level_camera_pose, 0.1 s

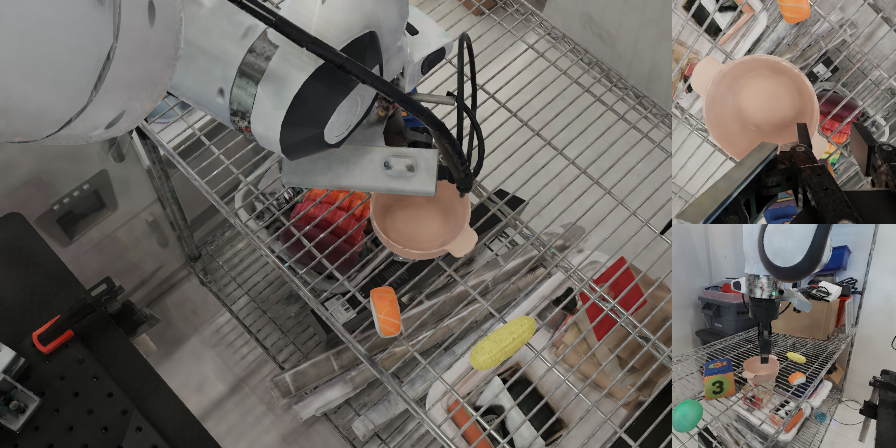R 36 730 409, 8 100 -1, -99 9 11, 36. Camera 852, 0 90 44, 100 0 0
R509683352508600499401509511036

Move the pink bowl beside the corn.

R511692354508600499401509510036
